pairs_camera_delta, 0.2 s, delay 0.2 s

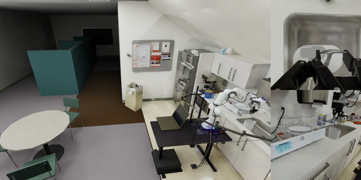R 1921 377 2325, 6 71 70, 99 -14 5, 46. Camera 1689, 0 -90 -43

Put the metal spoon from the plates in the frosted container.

position x=+3 y=+25 z=+9 rotation rx=-0.1 ry=+0.1 rz=-0.1 grip=-40
